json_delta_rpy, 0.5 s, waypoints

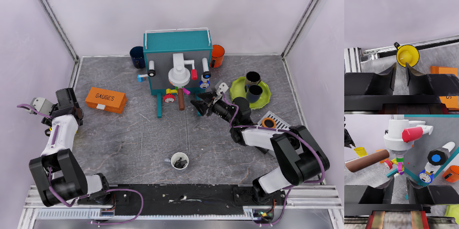R 347 -64 178, 63 78 1, 78 -63 0, 37. L 253 493 129, 16 79 -60, 98 -18 3, 26. Camera -162 11 952, 49 3 -87, 1 -100 -2

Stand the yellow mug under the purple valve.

{"right": {"position": {"x": 0.1, "y": 0.1, "z": -1.0}, "rotation": {"roll": -0.1, "pitch": 0.1, "yaw": 0.0}, "grip": 0.45}, "left": {"position": {"x": -4.9, "y": 8.8, "z": -5.1}, "rotation": {"roll": 2.2, "pitch": 1.9, "yaw": 2.3}, "grip": 0.29}}
